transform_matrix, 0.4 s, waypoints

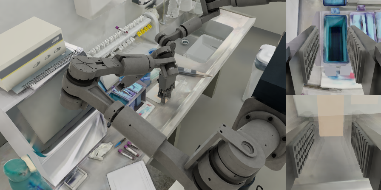R 409 -108 25, 0 0 -100, -9 -100 0, 37. L 507 114 240, 59 -1 -81, -2 -100 0, 28. Camera 15 649 961, 39 -55 -73, -82 -58 0
right matrix: 0.996 -0.086 -0.001 0.409 -0.086 -0.996 -0.002 -0.108 -0.001 0.002 -1.000 0.025; gripper: 0.037
left matrix: 0.808 -0.015 0.589 0.507 -0.013 -1.000 -0.008 0.114 0.589 -0.001 -0.808 0.240; gripper: 0.028

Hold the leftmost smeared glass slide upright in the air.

right matrix: 0.996 -0.086 -0.003 0.408 -0.086 -0.996 -0.001 -0.106 -0.003 0.002 -1.000 0.016; gripper: 0.038
left matrix: 0.675 -0.137 0.725 0.508 -0.141 -0.988 -0.055 0.109 0.725 -0.065 -0.686 0.234
